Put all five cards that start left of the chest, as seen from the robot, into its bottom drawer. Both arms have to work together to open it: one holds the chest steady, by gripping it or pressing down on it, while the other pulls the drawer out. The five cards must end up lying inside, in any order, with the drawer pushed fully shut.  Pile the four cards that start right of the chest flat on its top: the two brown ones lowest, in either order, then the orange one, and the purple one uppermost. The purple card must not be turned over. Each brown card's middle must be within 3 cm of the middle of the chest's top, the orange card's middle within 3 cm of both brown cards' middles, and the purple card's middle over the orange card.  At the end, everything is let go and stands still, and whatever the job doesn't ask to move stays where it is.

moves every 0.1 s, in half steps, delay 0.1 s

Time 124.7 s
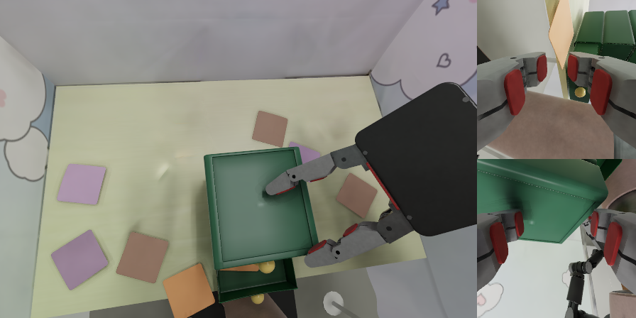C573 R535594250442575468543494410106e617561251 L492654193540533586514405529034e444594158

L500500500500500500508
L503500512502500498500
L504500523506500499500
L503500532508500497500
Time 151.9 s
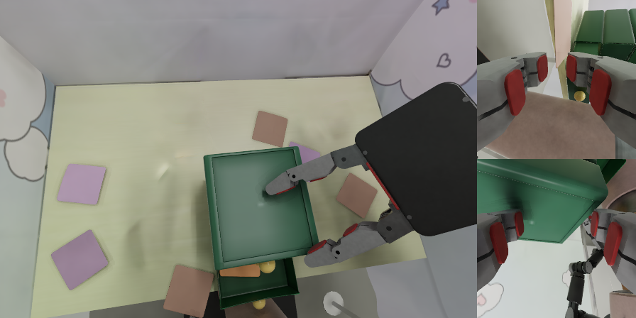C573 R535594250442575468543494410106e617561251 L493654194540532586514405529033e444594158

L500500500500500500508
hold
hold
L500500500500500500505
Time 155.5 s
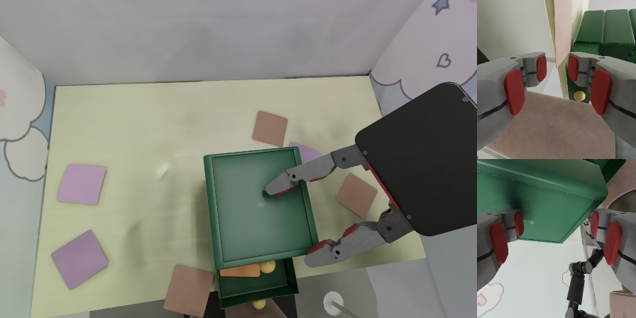C573 R535594250442575468543494410106e617561251 L493654194540532586514405529036e444594158

L500500500500500500507
hold
hold
hold
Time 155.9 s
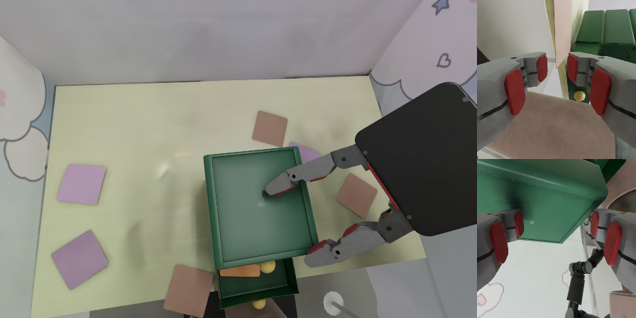C573 R535594250442575468543494410106e617561251 L493654194540532586514405529034e444594158

L500500500500500500508
hold
hold
L500500500500500500505
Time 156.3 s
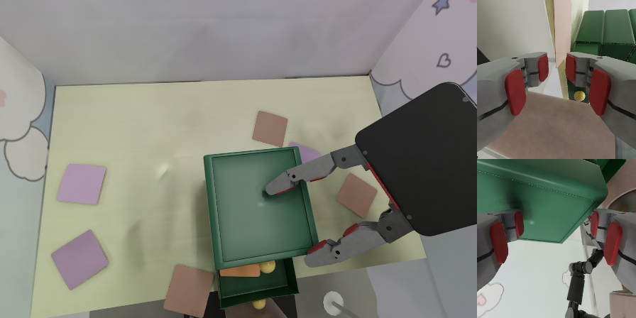C573 R535594250442575468543494410106e617561251 L493654194540532586514405529034e444594158

L500500500500500500507
hold
hold
L500500500500500500506
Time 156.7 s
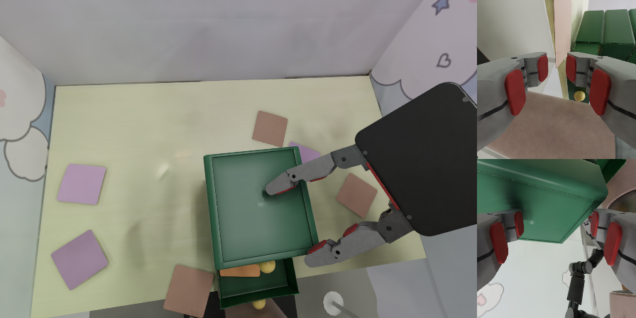C573 R535594250442575468543494410106e617561251 L493654194540532586514405529037e444594158

hold
hold
hold
L500500500500500500508
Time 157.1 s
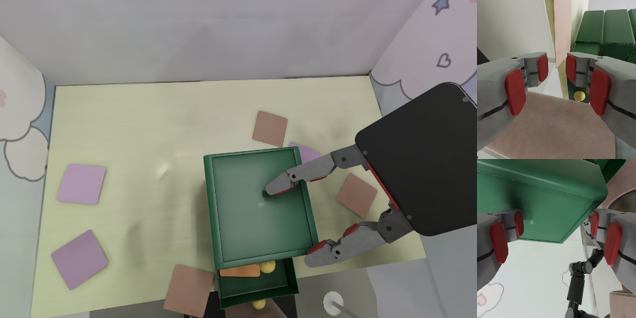C573 R535594250442575468543494410106e617561251 L493654194540532586514405529037e444594158

hold
hold
hold
L500500500500500500507
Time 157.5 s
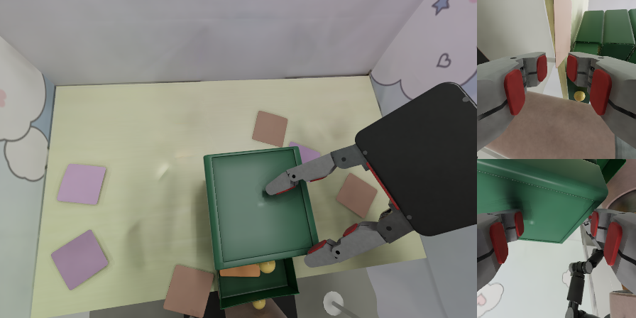C573 R535594250442575468543494410106e617561251 L493654194540532586514405529039e444594158

hold
hold
L500500502500500500506
hold
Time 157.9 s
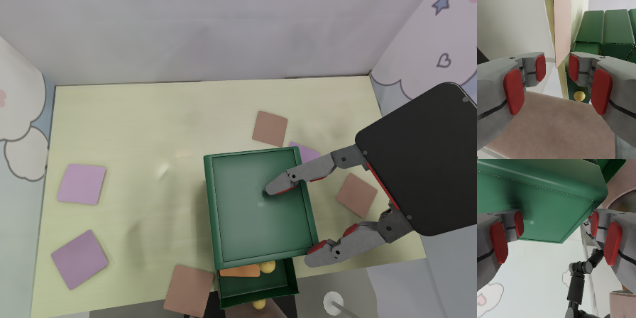C573 R535594250442575468543494410106e617561251 L493654194540532586514405529041e444594158

hold
hold
L500500500500500500508
hold
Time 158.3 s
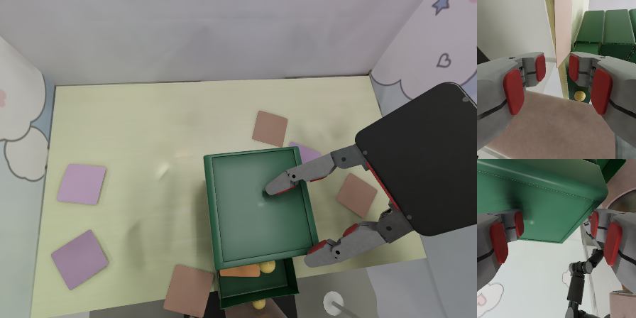C573 R535594250442575468543494410106e617561251 L493654194540532586514405529041e444594158

hold
hold
L500500500500500500508
hold
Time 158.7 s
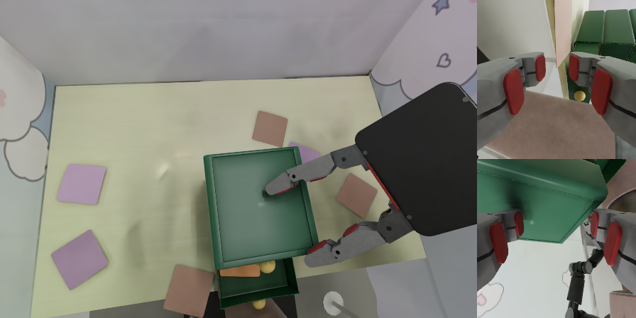C573 R535594250442575468543494410106e617561251 L493654194540532586514405529040e444594158

hold
L500500500500500500505
L499500510502500498505
L498500520504500496500
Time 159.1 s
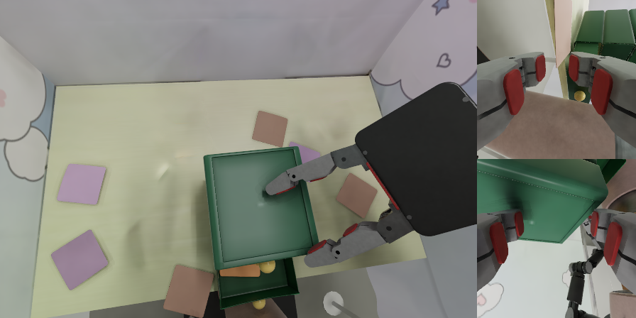C573 R535594250442575468543494410106e617561251 L493654194540532586514405529039e444594158

L497500532508500497500
L496498538511500495507
L497498532509500495500
L497500524
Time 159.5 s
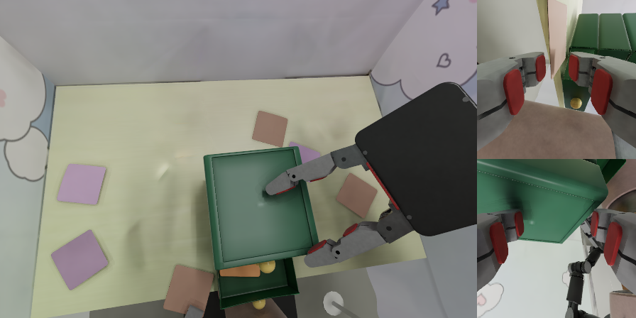C573 R535594250442575468543494410106e617561251 L492654200541526588511403523038e442594159

L499498512502500500485
L500498504502500500491
L500498500500500500496
L500498500500500500489
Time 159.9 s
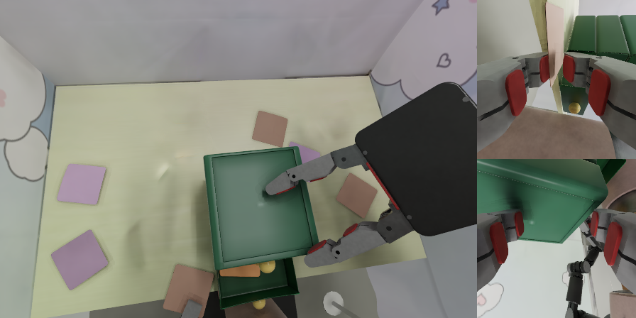C573 R535594250442575468543494410106e617561251 L492654203541524588511403521015e442594161

L500498500500500500509
hold
L500490502500500500506
L500482504
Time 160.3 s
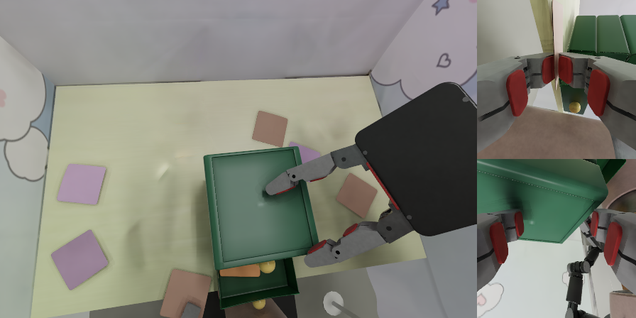C573 R535594250442575468543494410106e617561251 L492653203541524588511403522008e442594161

L497478506498496500505
L495472508498492500505
L497478508498492500500
L497484506498494502500
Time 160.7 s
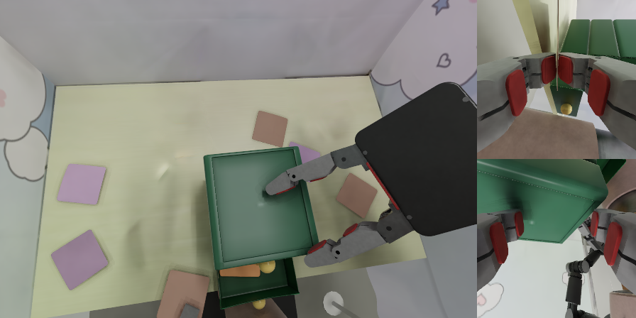C573 R535594250442575468543494410106e617561251 L491648204538525589509403523009e444594164

L500492502
hold
hold
hold
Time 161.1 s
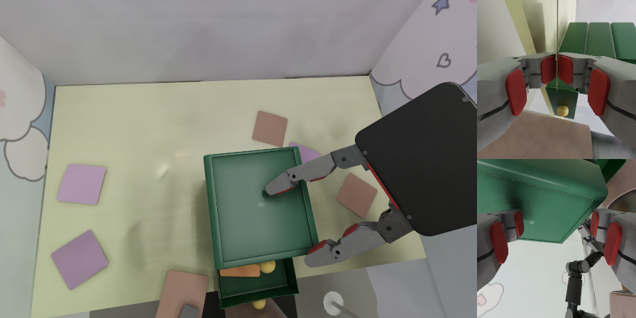C573 R535594250442575468543494410106e617561251 L491646204536526590510403524009e445594165

L498484500501494492500
L496466500504490486500
L500444504504494484500
L501426512504498480500
L517446510497512488500
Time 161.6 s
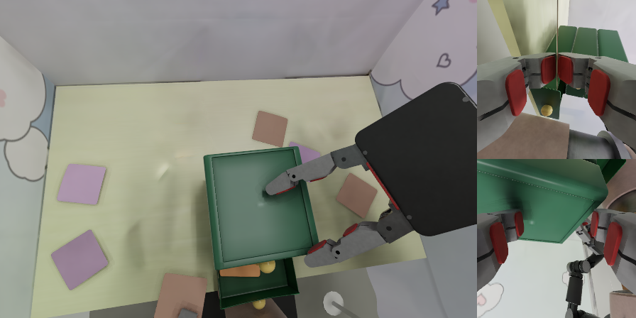C573 R535594250442575468543494410106e617561251 L491637205534520592499402522009e446594166

L536464504492526497500
L544476501490530501500
L549486495485532504500
L547488491483532506500
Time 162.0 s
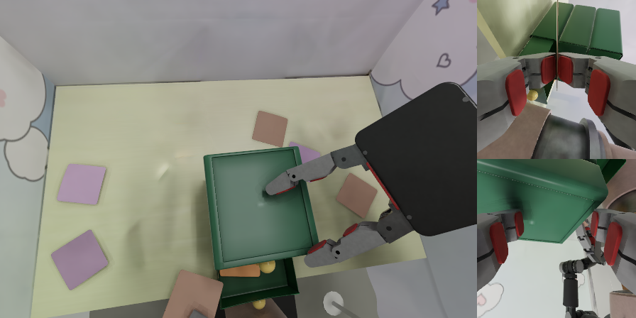C573 R535594250442575468543494410106e617561251 L499629206550525583500404529009e447593179

L545484493485530506500
L537482494483526508500e506476573
L531480495483524510500e502472573
L526482503479522508500
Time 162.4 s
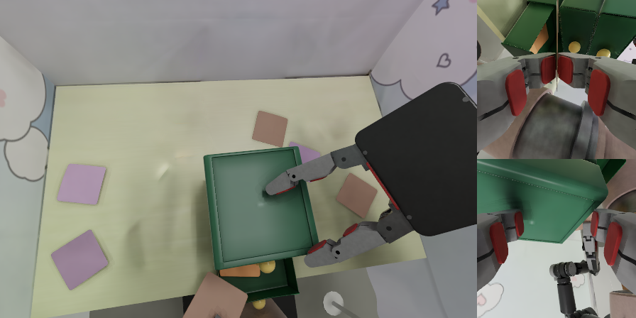C573 R535594250442575468543494410106e617561251 L508625204565538566513409539009e450588195

L527484507475522505500
L525492515474518503500
L524498519474512501500
L524502523476508499500e488402595
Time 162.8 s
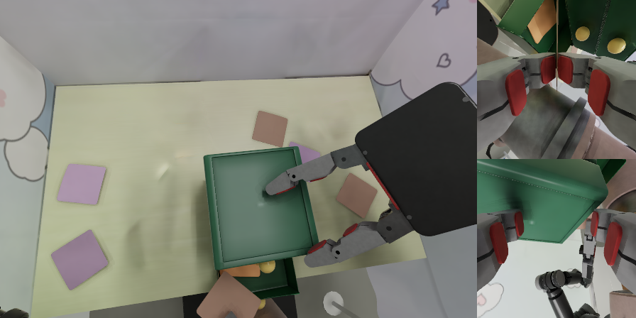C573 R535594250442575468543494410106e617561251 L514623205572551547522419554009e452575214

L523504525478506498500e483390587
L522508537480502498500
L522512541482498498500
L522514541486494498500
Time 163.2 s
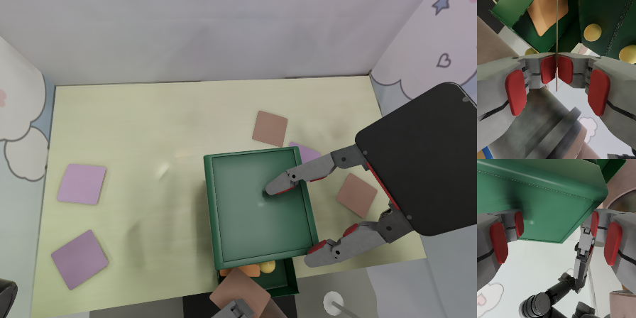C573 R535594250442575468543494410106e617561251 L519625209575558534523430568009e451552231

L520520538490494503500
L518520538494492501500
L516520538498492498500e473492509
L513524532499498494500e463504508
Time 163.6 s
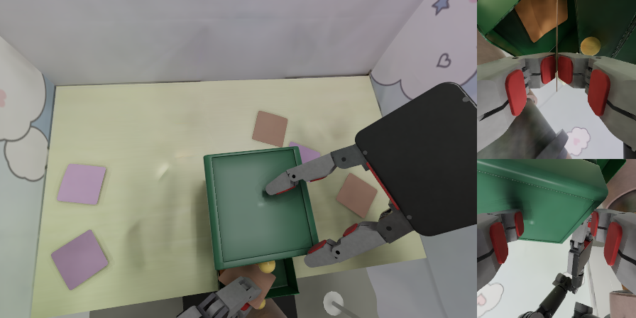C573 R535594250442575468543494410106e617561251 L524630217573560533520435574009e450539235

L511522529499500490500
L508514519501500492500
L505508511
L502504504
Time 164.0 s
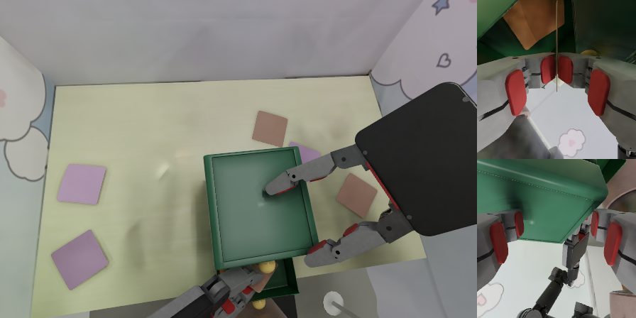C573 R535594250442575468543494410106e617561251 L526633222576556533516434574009e445541236

Le484502502
Le484502502
hold
hold
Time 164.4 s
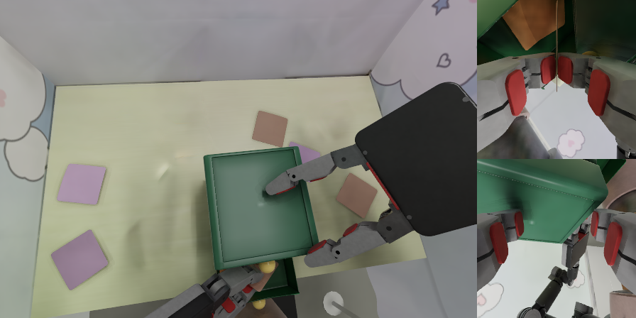C573 R535594250442575468543494410106e617561251 L526634222576556533516435574009e444541237

hold
L500500500500502498517
L500500500500500498517
hold
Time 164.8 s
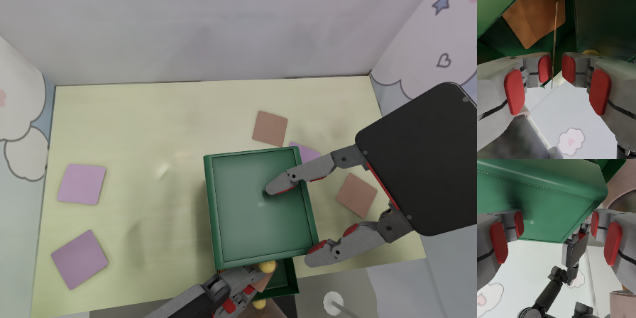C573 R535594250442575468543494410106e617561251 L526634222576555533516435574021e443541237

L500502498
L489492495502500502500e476508501
L477482489504498504500e470516499
L465476486506494505500
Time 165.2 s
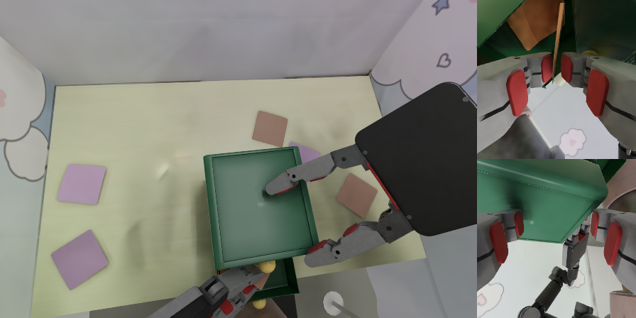C573 R535594250442575468543494410106e617561251 L524632222575556534516434573023e441543236

L458472483507492507500
L462478480505494507500
L470482481504496504500
L485492488
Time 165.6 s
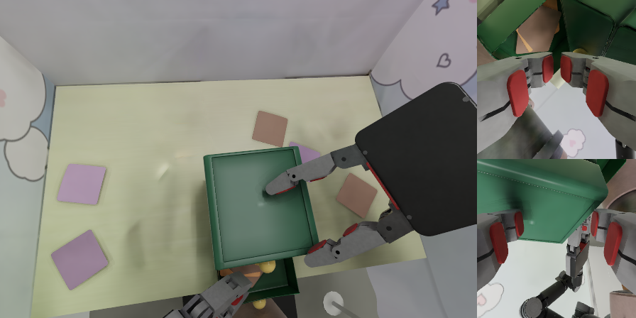C573 R535594250442575468543494410106e617561251 L517626219571557541516430570022e438550234

L496502496e488508497
Le488502499
hold
hold
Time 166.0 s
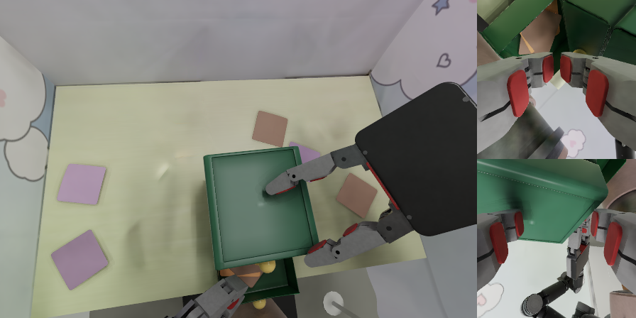C573 R535594250442575468543494410106e617561251 L515626218571558541516431570022e437552233

hold
hold
hold
hold
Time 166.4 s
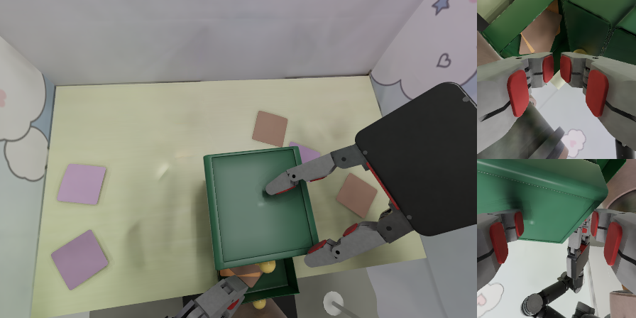C573 R535594250442575468543494410106e617561251 L515626218571558541516431570021e437553233

hold
hold
hold
hold
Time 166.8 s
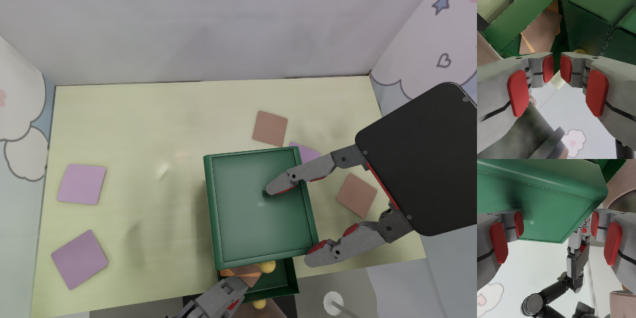C573 R535594250442575468543494410106e617561251 L515626218571558541516431570021e437553233

hold
hold
hold
hold
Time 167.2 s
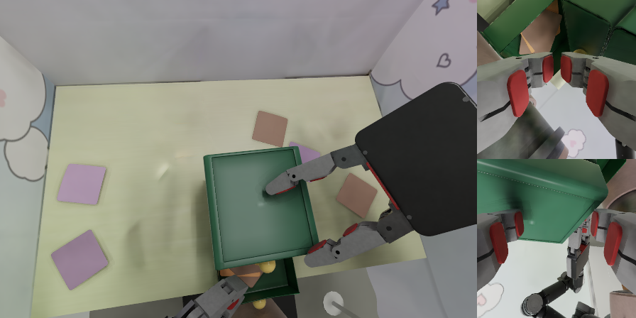C573 R535594250442575468543494410106e617561251 L515626218571558541516431570020e436553233

hold
hold
hold
hold
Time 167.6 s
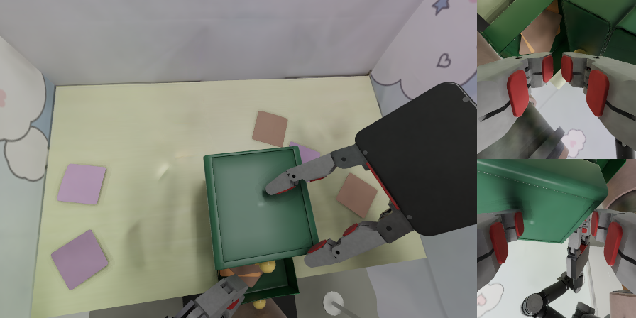C573 R535594250442575468543494410106e617561251 L515626218571558541516431570020e436553233

hold
hold
hold
hold
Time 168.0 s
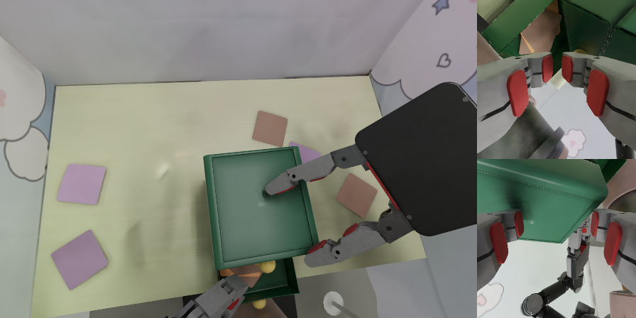C573 R535594250442575468543494410106e617561251 L515626218571558541516431570021e436553233

hold
hold
hold
hold
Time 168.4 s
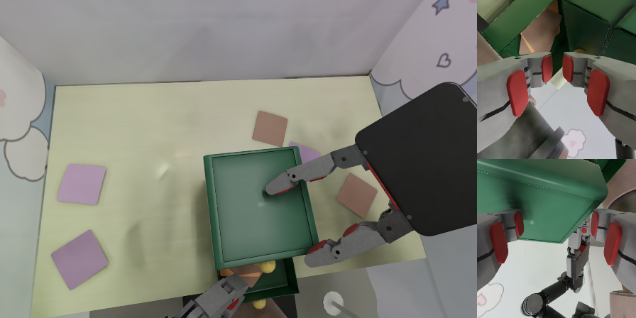C573 R535594250442575468543494410106e617561251 L515626218571558541516431570021e436553233

hold
hold
hold
hold
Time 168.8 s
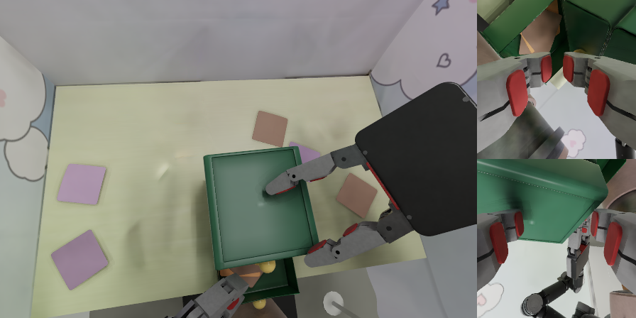C573 R535594250442575468543494410106e617561251 L515626218571558541516431570022e436553233

hold
hold
hold
hold
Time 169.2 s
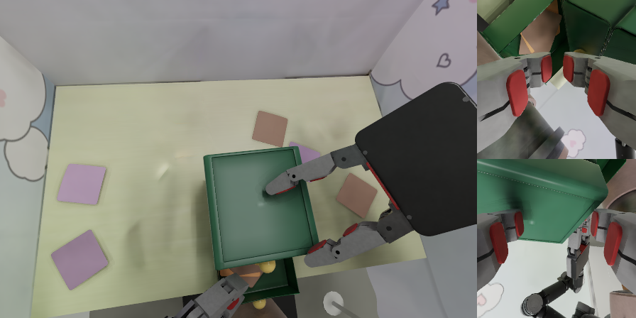C573 R535594250442575468543494410106e617561251 L515626218571558541516431570022e436553233

hold
hold
hold
hold
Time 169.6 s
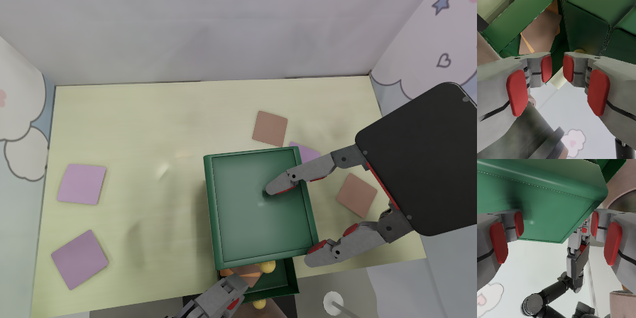C573 R535594250442575468543494410106e617561251 L515626218571558541516431570022e436553233

hold
hold
hold
hold
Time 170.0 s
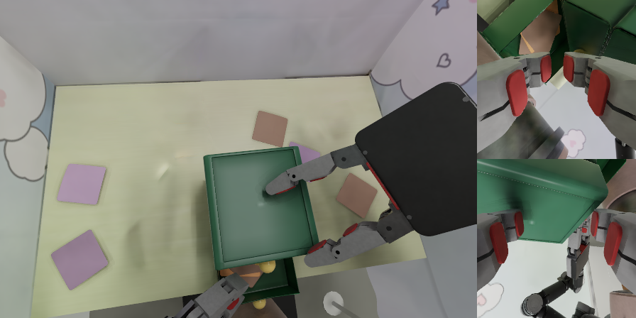C573 R535594250442575468543494410106e617561251 L515626218571558541516431570023e436553233

hold
hold
hold
hold
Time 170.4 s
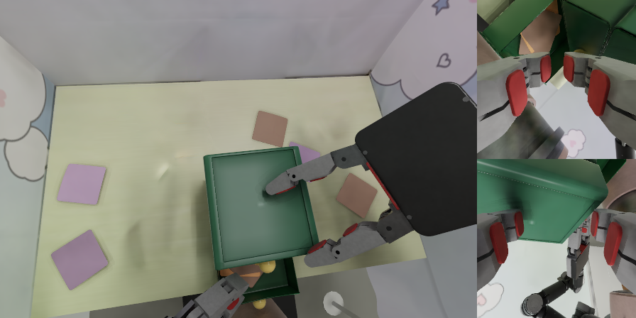C573 R535594250442575468543494410106e617561251 L515626218571558541516431570024e436553233

hold
hold
hold
hold
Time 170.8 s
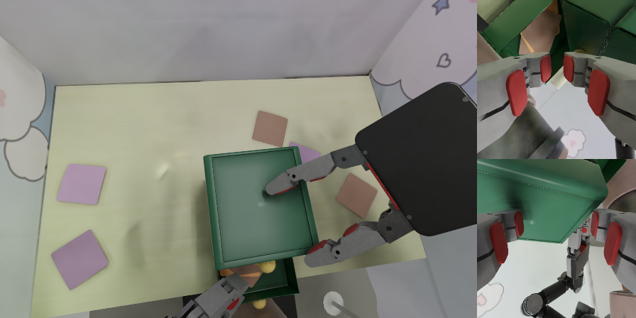C573 R535594250442575468543494410106e617561251 L515626218571558541516431570024e436553233

hold
L490498501500494502518
L480498500500488504520
L468502499500480504500
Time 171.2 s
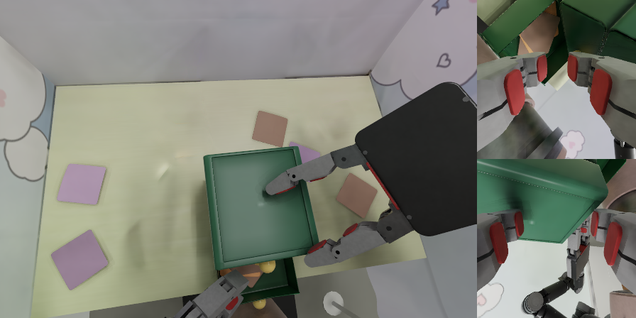C573 R535594250442575468543494410106e617561251 L514625218569558544514430570037e436557231

L460502502500474504506
L450508501497468508500
L441510506497460508500
L436518511495456508508
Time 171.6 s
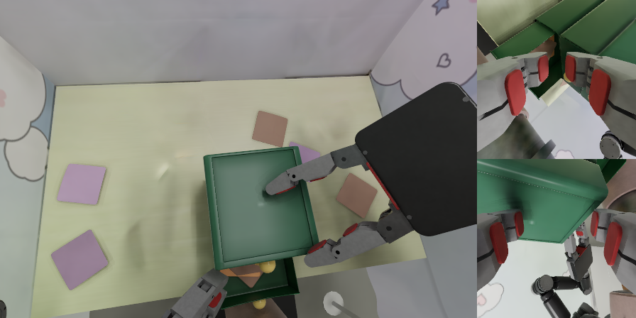C573 R535594250442575468543494410106e617561251 L503626220554561558502430571036e437574219

L434522517495454510500e499566413
L433526523497452510500e498554421
L430530531497450512500
L425530538498452514508
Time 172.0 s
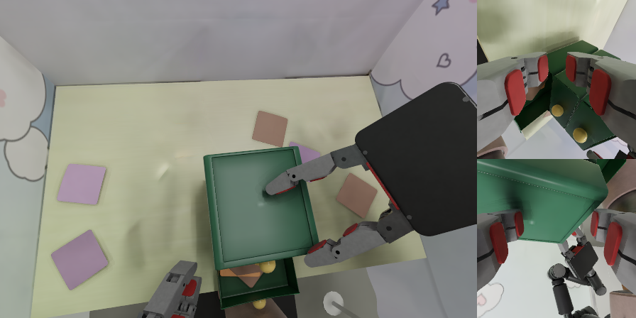C573 R535594250442575468543494410106e617561251 L488631226526565571482431570037e438588202

L426532536499454512500
L413532539500452514500
L403532540502452516500
L394526535502456518507e484512480
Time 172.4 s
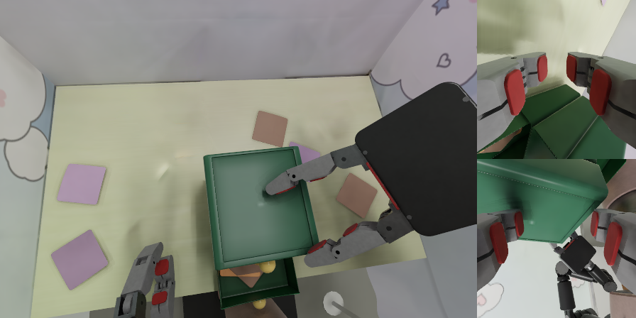C573 R535594250442575468543494410106e617561251 L470638234492566575466427560038e438592196

L386522530502456520500e480510484
L383518517502454518500
L380514509500454516505
L385512500498454514505
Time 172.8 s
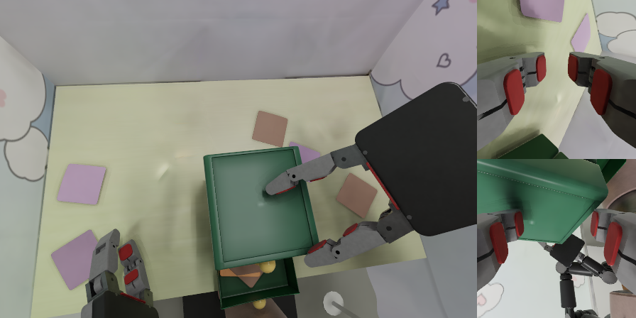C573 R535594250442575468543494410106e617561251 L446642240458561567458422546040e435594193

L390508492497452512500
L409506484495456508500
L424504480496458504508
L447504484498470502500
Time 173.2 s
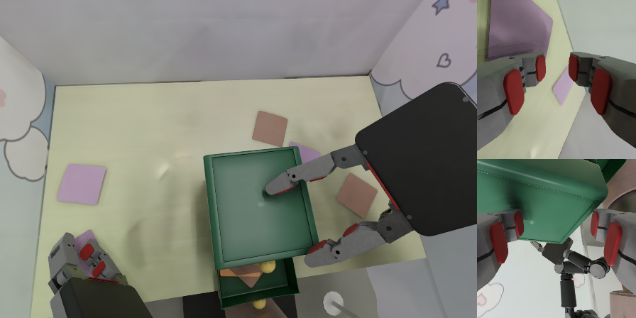C573 R535594250442575468543494410106e617561251 L424644238434559547451419532041e433594194

L471502489498482500500
L489500495498492500500
L496500500500498500508e501496512
Le499496510
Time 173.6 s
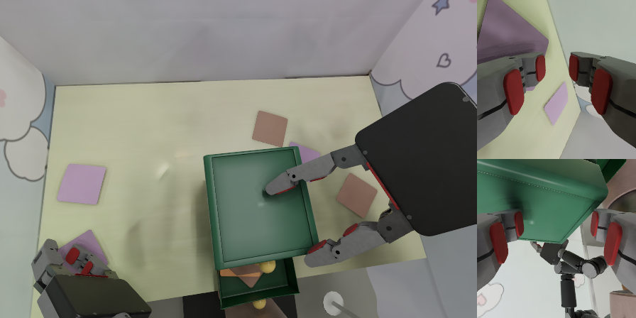C573 R535594250442575468543494410106e617561251 L418645235428559537448419528041e432594195

hold
L500500500500500500505
L500500500500500500506
hold
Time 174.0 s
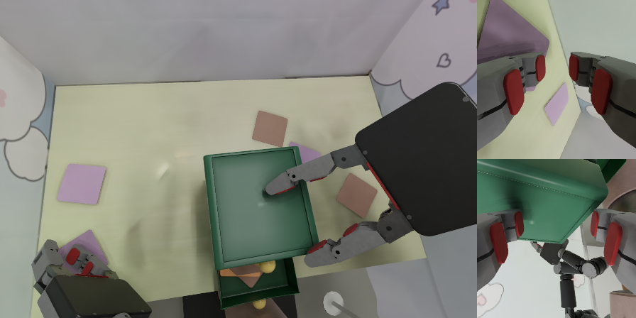C573 R535594250442575468543494410106e617561251 L418645235428559537448419527039e432593196

hold
L500500500500500500507
hold
hold
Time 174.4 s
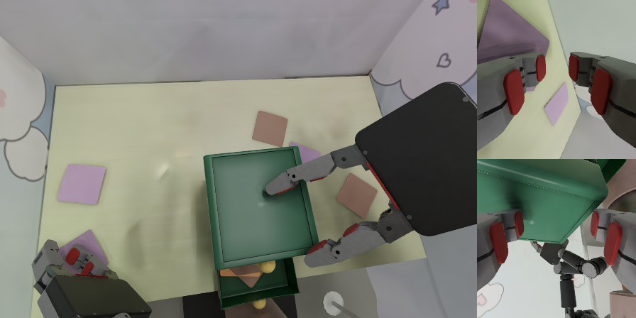C573 R535594250442575468543494410106e617561251 L418645235428559537448419527038e432593196

hold
L500500500500500500508
hold
hold
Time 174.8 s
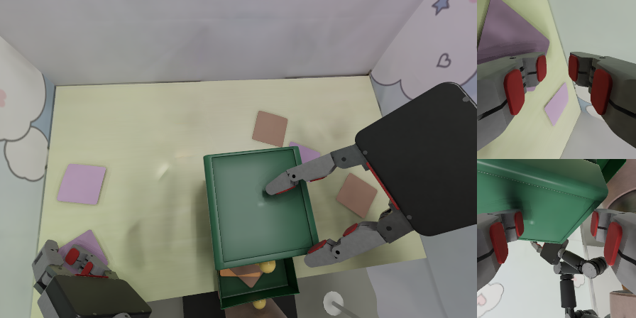C573 R535594250442575468543494410106e617561251 L418645235428559537448419527036e432593196

L500500500500500500505
L500500500500500500506
hold
hold
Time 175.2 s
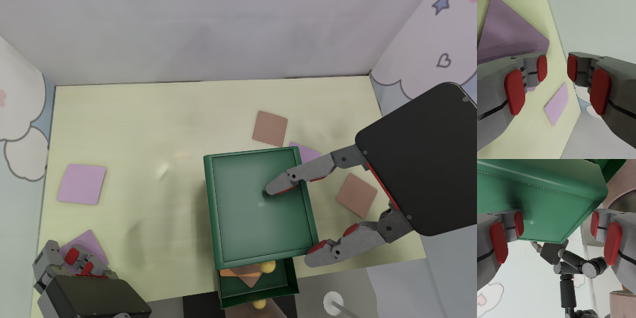C573 R535594250442575468543494410106e617561251 L418645235428559537448419527034e432593196

L500500500500500500509
hold
hold
hold
